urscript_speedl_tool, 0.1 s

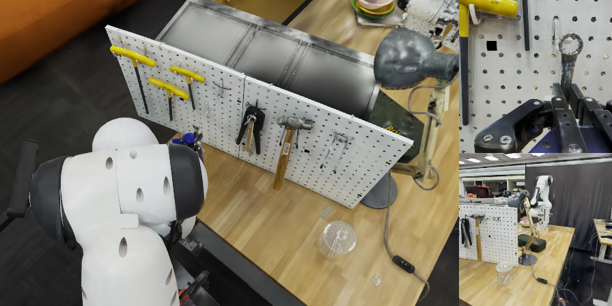R -90 887 538, 45 1 89, 89 0 -45, 12. Camera 1057, 1 88 48, 100 -1 0

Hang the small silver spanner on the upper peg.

speedl(in_tool([0.179, 0.087, -0.022, 0.00, 0.00, 0.00]), a=5)
rq_move(255)
